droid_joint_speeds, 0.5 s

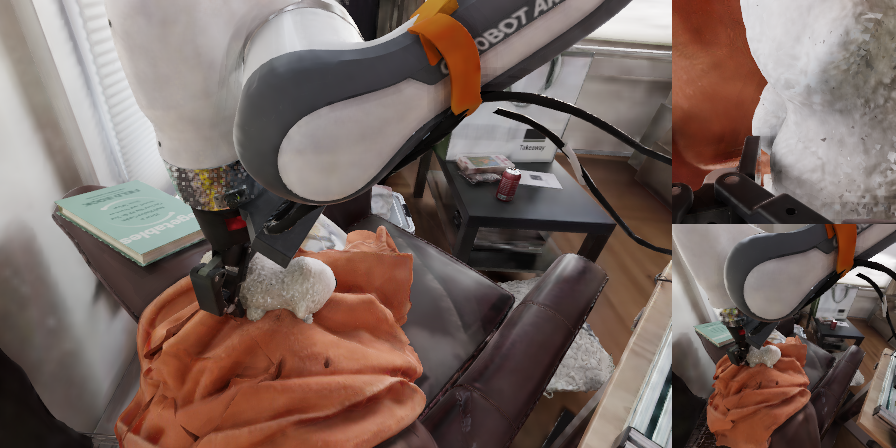R joints 45 41 4 -80 -13 115 31, 495 499 428, 5 -19 -98, -38 90 -19, 89. Camera 186 687 784, 56 -58 -59, -69 -72 6

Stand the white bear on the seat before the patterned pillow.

[-0.01, -0.01, 0.02, -0.02, -0.02, 0.02, 0.02, 0.46]
